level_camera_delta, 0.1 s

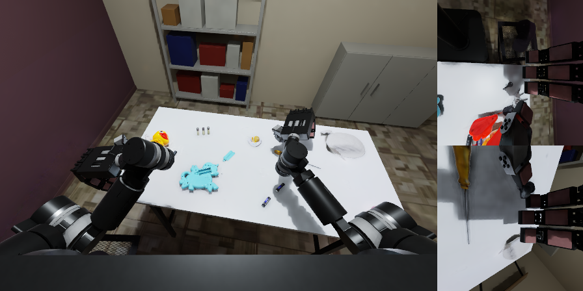R 380 694 639, -19 63 75, 95 -7 30, 19, tips -23 92 161, -28 118 147, -41 130 116, -37 148 91. L -392 641 403, -26 51 82, 70 -49 52, 33, tips -19 -100 155, -33 -129 148, -40 -147 122, -38 -169 98. Base. Camera 747, 0 77 64, 100 0 0

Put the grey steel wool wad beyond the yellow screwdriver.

R504513521497502499499t501500500i500500500m500500500r500500500 L499500500500500500499t500500500i500500500m500501500r500499500 B500500501
